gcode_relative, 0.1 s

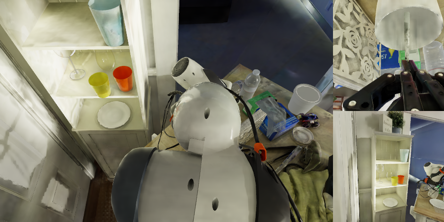R 618 -357 229, 3 -65 -76, 100 8 -3, 7. Camera 135 -20 922, 58 -9 -81, -16 -99 0

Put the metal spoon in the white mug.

G91 G1 X-0.4 Y0.6 Z-4.0 A-0.4 B0.1 C0.0 S0.3
